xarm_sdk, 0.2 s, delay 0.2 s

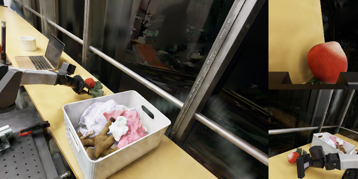R 619 336 45, 80 27 -53, 56 -8 82, 28. Camera 281 -387 560, 62 62 -49, 77 -60 22
arm.set_servo_cartesian([618.8, 336.4, 45.3, 122.7, -12.5, 100.8])
arm.set_gripper_position(326)

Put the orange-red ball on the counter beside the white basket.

arm.set_servo_cartesian([619.9, 336.1, 50.6, 121.6, -12.5, 100.7])
arm.set_gripper_position(0)
